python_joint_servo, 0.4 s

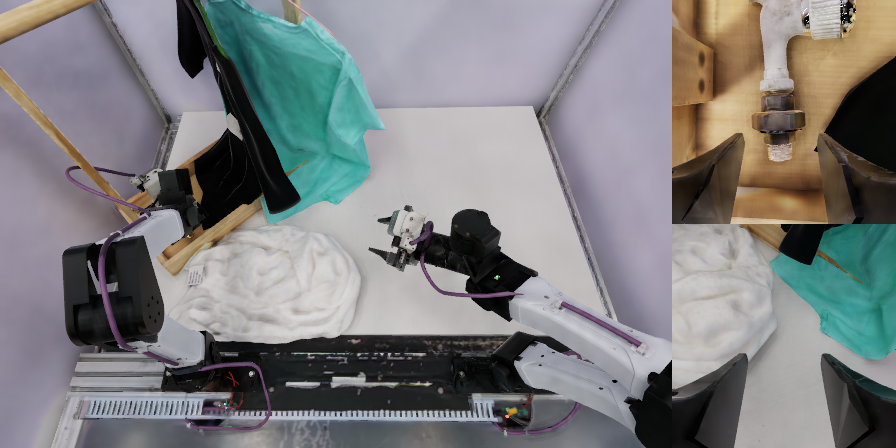R joints 38 58 29 16 -26 -28, 233 -46 200, 41 89 -21, 88 -33 36, 56. L joints 10 90 46 -8 -26 -28, 340 423 59, 46 52 -72, 73 -68 -2, 55. Camera -110 13 856, 49 3 -87, 1 -100 -3
right.servo_j([0.657, 1.007, 0.505, 0.274, -0.457, -0.482])
right.gripper.move(0.056)
left.servo_j([0.173, 1.572, 0.800, -0.142, -0.450, -0.489])
left.gripper.move(0.055)

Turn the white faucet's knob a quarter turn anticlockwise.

left.servo_j([0.052, 1.323, 0.926, -0.546, -0.528, -0.610])
